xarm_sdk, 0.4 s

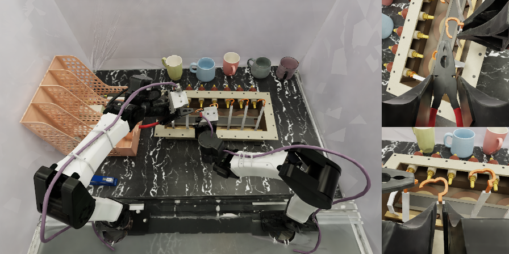R 346 8 172, 99 12 -6, 12 -99 0, 9. L 340 96 220, 37 -76 -53, -92 -24 -30, 31. Camera -94 31 847, 51 2 -86, 1 -100 -2
right.set_servo_cartesian([345.6, 7.9, 171.6, -178.1, -86.7, 4.8])
right.set_gripper_position(88)
left.set_servo_cartesian([340.3, 95.6, 220.4, -150.8, -52.3, -99.4])
left.set_gripper_position(293)

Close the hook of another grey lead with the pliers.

right.set_servo_cartesian([345.5, 8.0, 171.6, -177.6, -86.8, 4.4])
right.set_gripper_position(0)
left.set_servo_cartesian([341.5, 90.8, 220.7, -149.3, -51.6, -100.6])
left.set_gripper_position(38)
